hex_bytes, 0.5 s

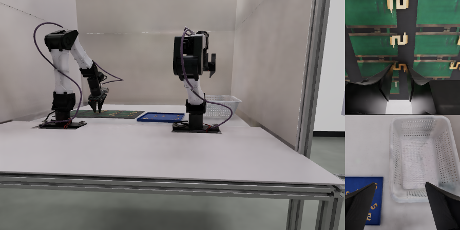R 149 -11 1114, 14 43 89, 99 0 -15, 94. L -455 200 1236, 3 91 40, 100 1 -9, 27. Camera 226, 0 18 98, 100 0 0

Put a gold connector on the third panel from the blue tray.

80080080080080080001A800800800800800800881
